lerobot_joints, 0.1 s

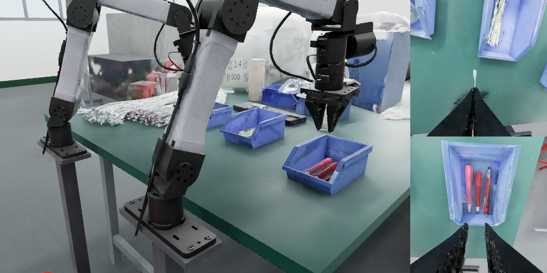R joints -13 111 100 -73 -2 -15, 381 -346 138, 10 1 -99, 2 -100 0, 28. L joints -35 109 93 -59 -2 -45, 348 21 134, 24 -14 -96, 15 -97 18, 3. Camera -289 -683 357, 63 70 -33, 74 -67 0
{"right_j1.pos": -13.5, "right_j2.pos": 111.0, "right_j3.pos": 99.6, "right_j4.pos": -72.8, "right_j5.pos": -1.6, "right_j6.pos": -15.2, "right_grip.pos": 29, "left_j1.pos": -35.3, "left_j2.pos": 108.6, "left_j3.pos": 93.4, "left_j4.pos": -58.8, "left_j5.pos": -1.7, "left_j6.pos": -45.3, "left_grip.pos": 3}

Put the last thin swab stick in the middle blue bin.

{"right_j1.pos": -13.5, "right_j2.pos": 111.0, "right_j3.pos": 99.6, "right_j4.pos": -72.8, "right_j5.pos": -1.6, "right_j6.pos": -15.2, "right_grip.pos": 30, "left_j1.pos": -34.5, "left_j2.pos": 115.1, "left_j3.pos": 101.8, "left_j4.pos": -58.3, "left_j5.pos": -1.3, "left_j6.pos": -43.0, "left_grip.pos": 0}
